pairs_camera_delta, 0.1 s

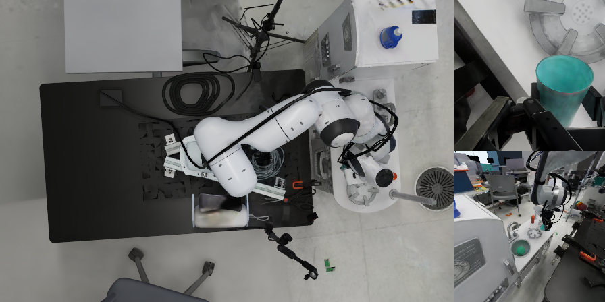R 516 56 1972, -9 -12 99, 86 50 14, 46. Camera 2029, 5 0 -100

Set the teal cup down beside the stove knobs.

position x=-13 y=+21 z=+14 rotation rx=-16.4 ry=-9.9 rz=-0.8 grip=-40
